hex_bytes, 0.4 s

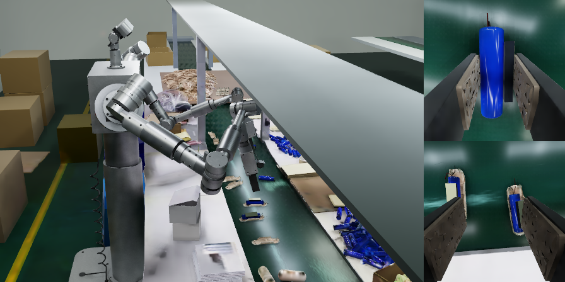R 156 722 1510, 26 97 1, 5 0 -100, 43. L 194 824 2187, 24 97 9, 34 0 -94, 25. Camera 842, 0 34 94, 100 0 0

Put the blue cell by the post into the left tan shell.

80080080080080080073B80A7FD7D6800800800C06
